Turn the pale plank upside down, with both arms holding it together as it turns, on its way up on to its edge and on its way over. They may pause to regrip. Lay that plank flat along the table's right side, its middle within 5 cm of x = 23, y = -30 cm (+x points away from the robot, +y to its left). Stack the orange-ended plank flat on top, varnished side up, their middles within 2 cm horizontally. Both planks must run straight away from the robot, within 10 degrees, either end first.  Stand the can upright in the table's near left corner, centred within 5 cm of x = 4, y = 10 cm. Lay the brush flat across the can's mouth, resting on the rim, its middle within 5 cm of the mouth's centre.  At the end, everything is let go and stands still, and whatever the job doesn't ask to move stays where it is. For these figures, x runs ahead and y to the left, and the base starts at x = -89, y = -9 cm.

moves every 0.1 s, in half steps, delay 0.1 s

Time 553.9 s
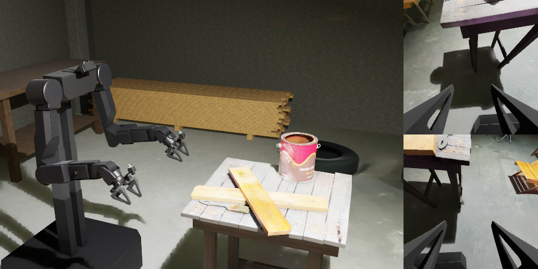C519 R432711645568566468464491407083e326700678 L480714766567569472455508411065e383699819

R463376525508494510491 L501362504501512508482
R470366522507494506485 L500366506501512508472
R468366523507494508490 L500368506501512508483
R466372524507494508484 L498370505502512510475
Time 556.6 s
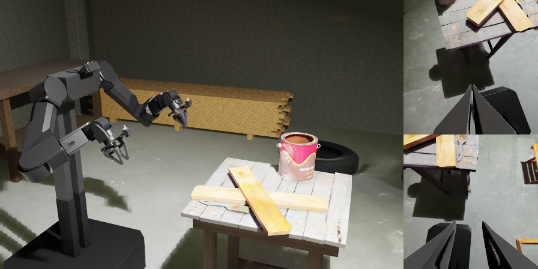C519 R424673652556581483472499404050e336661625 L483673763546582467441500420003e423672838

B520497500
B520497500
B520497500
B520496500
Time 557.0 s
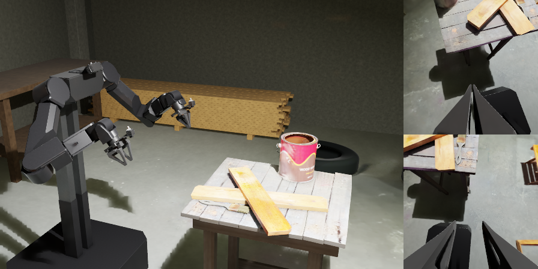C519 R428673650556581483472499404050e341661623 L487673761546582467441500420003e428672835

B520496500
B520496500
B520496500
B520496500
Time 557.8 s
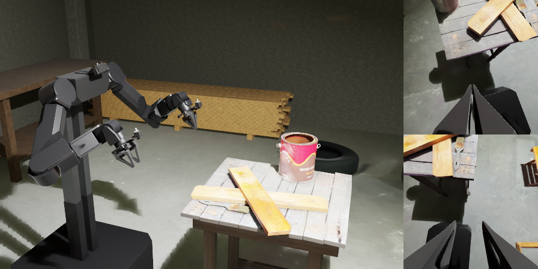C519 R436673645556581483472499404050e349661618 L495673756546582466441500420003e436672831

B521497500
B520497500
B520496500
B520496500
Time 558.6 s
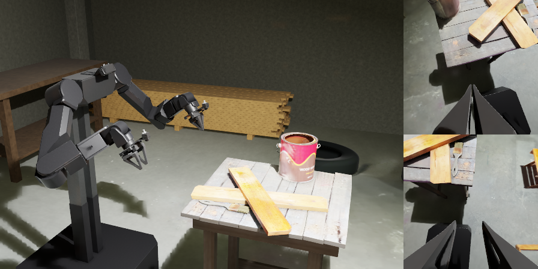C519 R445673640556581483472499404050e358661613 L504673751546582466441500420003e445672826

B520496500
B520496500
B520497500
B520497500
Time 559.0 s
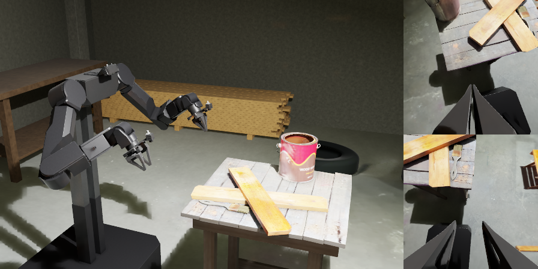C519 R449673638556581483472499404050e362661611 L508673749546582466441500420003e449672823

B520497500
B520496500
B520496499
B520496500
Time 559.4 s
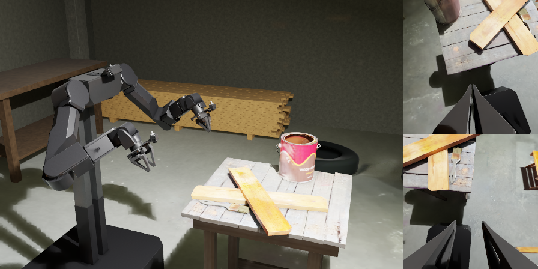C519 R454673635556581483472499404050e366661609 L513673747546582466441500420003e453672821

B520496500
B520496500
B520496500
B520496500
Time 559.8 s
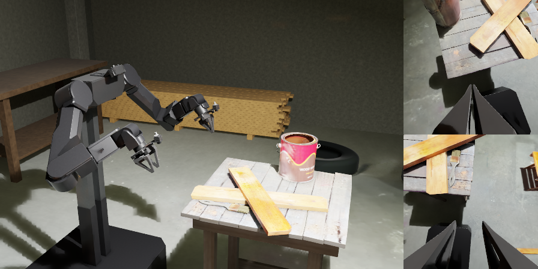C519 R458673633556581483472499404050e370661606 L517673744546582466441500420003e457672819

B520496500
B521497500
B521497500
B521497500
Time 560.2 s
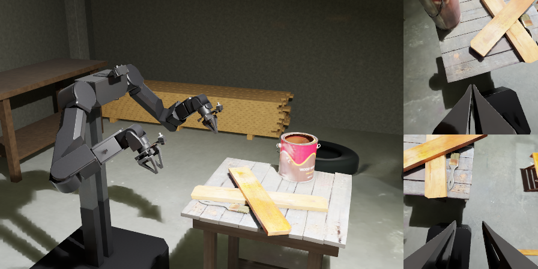C519 R462673631556581483472499404050e374661604 L521673742546582466441500420003e462672816

B520496500
B520496500
B520496500
B520496500
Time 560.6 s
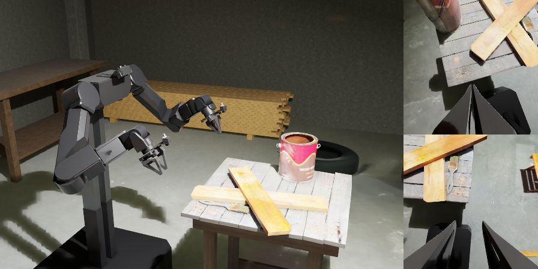C519 R466673628556581483472499404050e379661601 L525673739546582466441500420003e466672814

B520496499
B520496499
B520496500
B520497500
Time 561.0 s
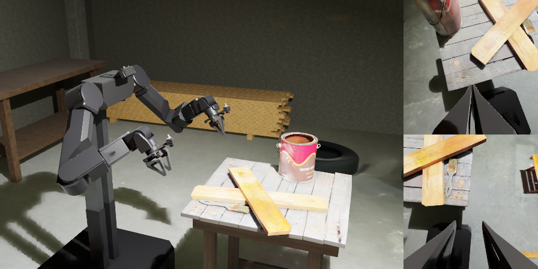C519 R471673626556581483471499404050e383661599 L530673737546582466441500420003e470672811

B520497500
B520497500
B520496500
B520496500
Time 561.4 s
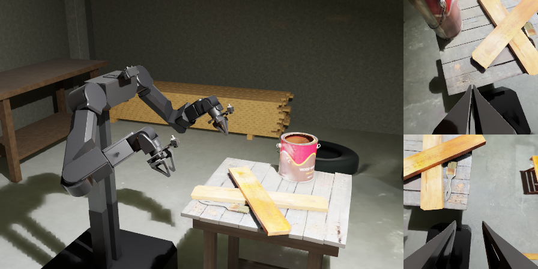C519 R475673623556581483471499404050e387661597 L534673735546582466441500420003e475672809

B520496500
B520496500
B520496500
B520496500
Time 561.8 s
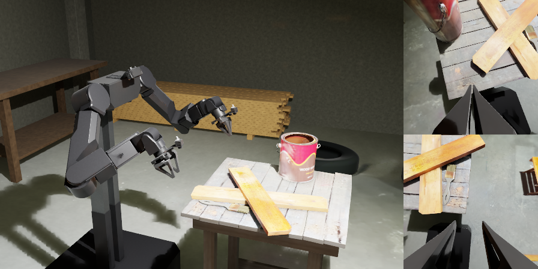C519 R479673621556581483471499404050e391661594 L538673732546582466441500420003e479672807

B520496500
B520496500
B521497500
B521497500
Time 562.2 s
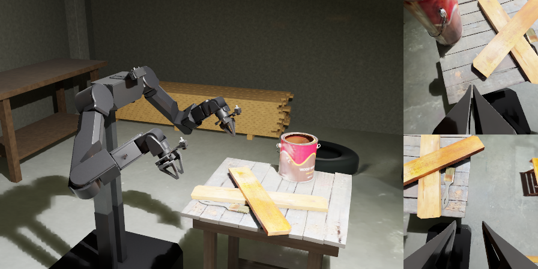C519 R483673619556581483471499404050e396661592 L542673730546582466441500420003e483672804

B521497499
B520496499
B520496500
B515497500
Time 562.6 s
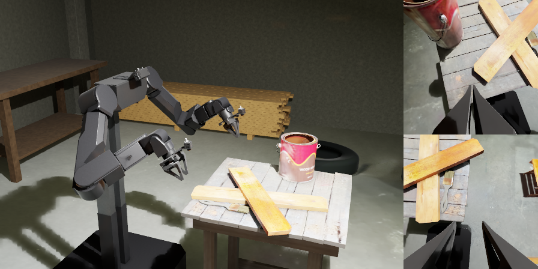C519 R488673616556581483471499404050e400661590 L547673727546582466441500420003e487672802

B510498500
B506498500
hold
hold
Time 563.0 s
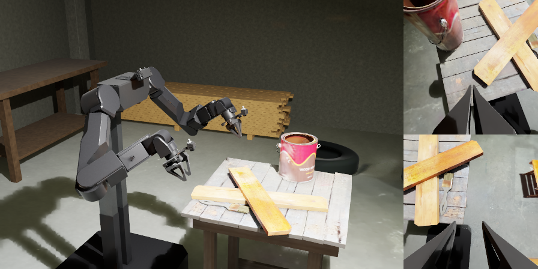C519 R490673615556581483471499404050e402661588 L549673726546582466440500420003e490672800

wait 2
R517518511502486495494 L486518480494506496500
R535536523503470490494 L471536460491512493500
R518538508501484497500e489490494 L464540467495512498500e489500515
R521542505504486499493e493486492 L461538461495514498500e494492517
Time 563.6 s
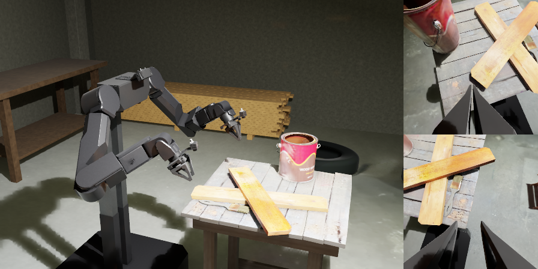C519 R495675619562578492485502401044e401662588 L547677721547579461438498422003e488674800

R532542516500470494493 L465534466498516490500
R522532496499484498500 L475522473497510493500
R519542495500484500494 L463538465495512498500
R530550510500472496494 L463538454491516493500e482516498
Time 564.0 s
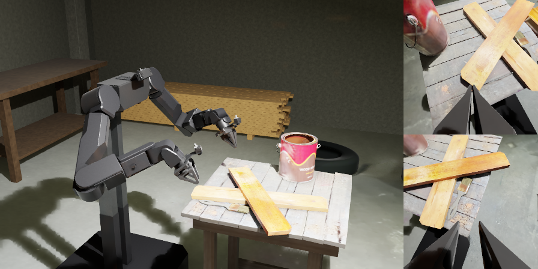C519 R501680623567574504503504400036e401661588 L543682715547575454432499427003e486674802

R516548498500486500500 L465534466495512498500e487510501
R521550498500486500493 L464540467497512499500
R533548517502472493493 L465538460493514492500
R521546505503482501500 L469536469497510497500
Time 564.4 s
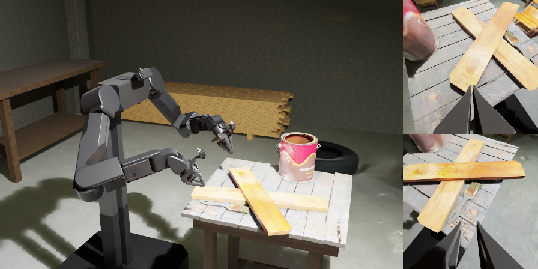C519 R506686627569570517521503402026e401661588 L538687708547570446426498433003e483676802

R531540503502484499494 L464546469497510499500
R541536518503472490494 L471542460493512492500
R532536511503482497500 L472546472496510501500
R533542507502484499493 L469554471499510503500
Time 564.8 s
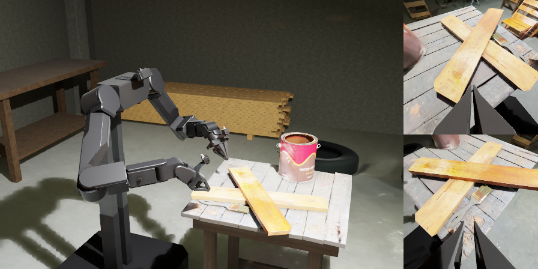C519 R511693630568567530538503408018e405662588 L531693700545565438420499440003e480680800

R539542517501472491493 L473550463495512493500
R536534510502482495500 L476546473497508499500
R534542506501484497500 L469556471499508503500
R538544515502472493500 L473552463496512495500
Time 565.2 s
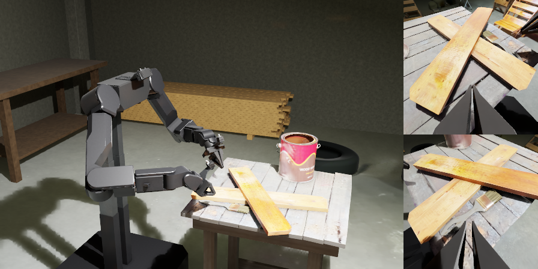C519 R516699634565563542553502415010e412662590 L527699694543560432416499446003e478683798

R535536508499484498500 L476546473497508499500
R537540507498494501495 L485552474501504502500
R533538517499490496495 L499546470500504500500
R533534519502494499500 L502542471
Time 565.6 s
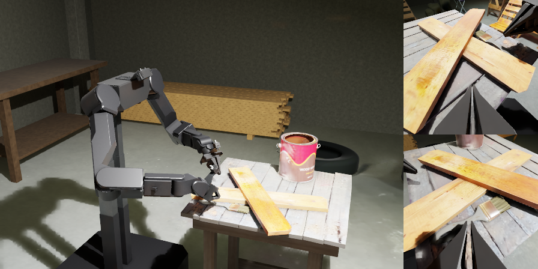C519 R522705637562560551564500423003e419663592 L523705688540556428413500451003e476685795

R529526519501498502506 L507536474
R523524510498500501506 L519524478
R524522512498500501505 L522522474
R522520517498500501505 L519516478
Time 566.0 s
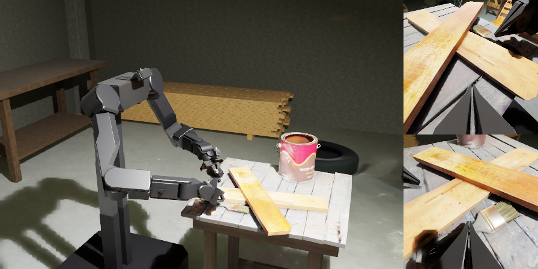C519 R526710640561559552565500424001e425665595 L524711683539557428412498452003e476687791

R518514514498500501505 L515516483
R512508508500500500505 L511510489
R509510501500500500505 L510512494
R506514500498500501505 L509514496
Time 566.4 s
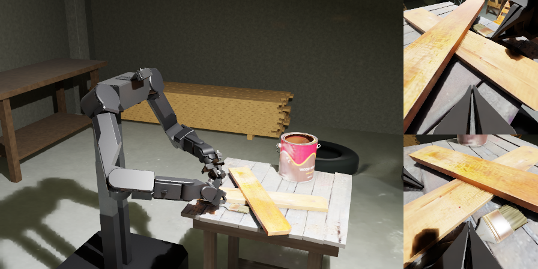C519 R528712642561559553565501424001e428666597 L525714681539557428413498452003e477688788

R505518502498500501505 L507518497
R504520505498500501505 L505518496
R503522501499500503505 L505516496
R501520502497500503505 L503514497
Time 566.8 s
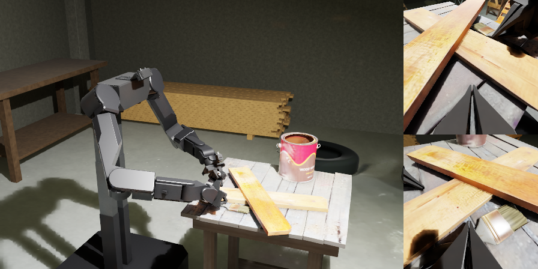C519 R529713642562558553565500424001e428666597 L526715680539556427413498451003e477688787

R500520500497500503505 L502514499
R498520501497500503505 L502512499
R498520501497500503505 L502512499
R496520501498500505505 L502512499
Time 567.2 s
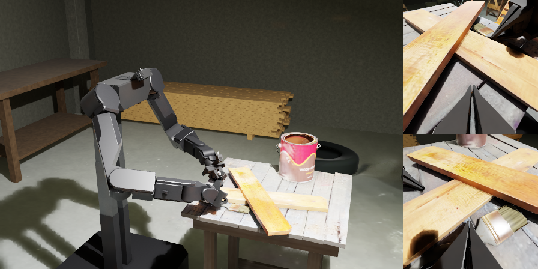C519 R530713642562558553565499424001e429666597 L526715680539556427413498452003e477688787

R496518500498500505505 L502512499
R496518500498500505505 L503510501
R496518500500500504505 L501510502
R496518500500500504505e498510507 L501510502
